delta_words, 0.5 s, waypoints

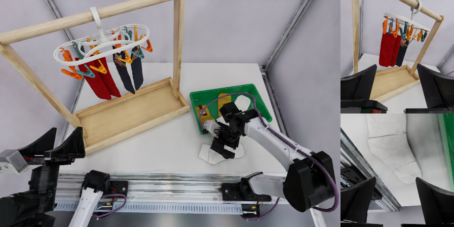R 247 787 292, -18 98 0, 36 6 93, 86. L -302 460 221, 2 -33 95, 95 -29 -12, 87. Camera 864, -1 86 52, 100 1 0

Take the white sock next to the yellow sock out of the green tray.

R left 59 down 1 away 14 tipaway 10 ccw 2 tipleft 18 open 1 L right 0 tipaway 0
